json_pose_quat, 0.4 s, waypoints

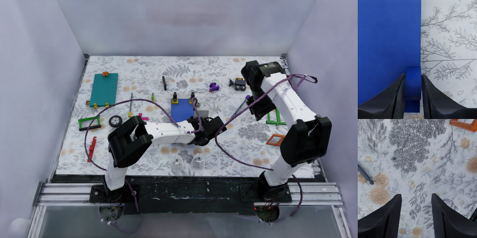R 274 -276 166, 6 -43 -90, -93 -34 10, 31. L 258 -37 52, 71 2 -70, 0 -100 -2, 14. Camera -194 36 937, 50 1 -86, 0 -100 -1
{"right": {"position": [0.274, -0.276, 0.166], "rotation": [0.164, 0.806, -0.549, 0.147], "gripper": 0.031}, "left": {"position": [0.258, -0.037, 0.052], "rotation": [0.011, -0.923, 0.004, -0.385], "gripper": 0.014}}

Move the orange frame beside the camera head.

{"right": {"position": [0.239, -0.334, 0.170], "rotation": [0.241, 0.659, -0.675, 0.230], "gripper": 0.032}, "left": {"rotation": [0.010, -0.923, 0.004, -0.386], "gripper": 0.000}}
